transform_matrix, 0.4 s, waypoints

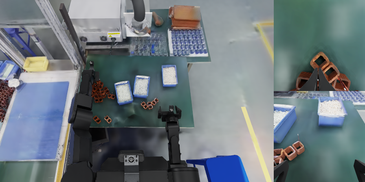R 439 -227 91, 92 1 -39, 2 -100 3, 99. L 695 289 52, 37 1 -93, 1 -100 0, 1. Camera 29 -21 1175, 44 0 -90, -1 -100 0
right matrix: 0.391 0.024 0.920 0.439 0.035 -0.999 0.011 -0.227 0.920 0.027 -0.391 0.091; gripper: 0.099
left matrix: 0.930 0.006 0.367 0.695 0.004 -1.000 0.005 0.289 0.367 -0.003 -0.930 0.052; gripper: 0.001

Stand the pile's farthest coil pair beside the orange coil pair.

right matrix: 0.391 0.024 0.920 0.439 0.035 -0.999 0.011 -0.224 0.920 0.027 -0.391 0.090
left matrix: 0.925 -0.028 0.379 0.690 -0.027 -1.000 -0.008 0.288 0.379 -0.003 -0.925 0.127; gripper: 0.000
